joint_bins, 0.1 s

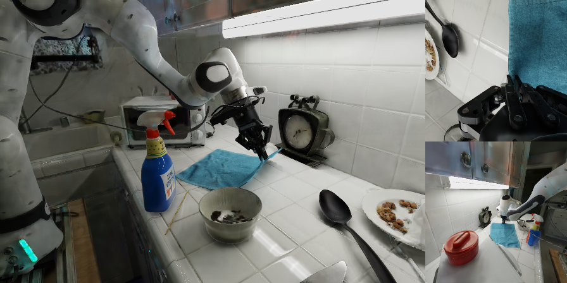R joints 17 22 -27 -111 -24 145 -14, 670 -148 86, 21 -42 -89, -42 78 -47, 9. Camera 250 -689 399, 39 85 -36, 90 -43 -5

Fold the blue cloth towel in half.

142 119 125 122 100 117 155 1
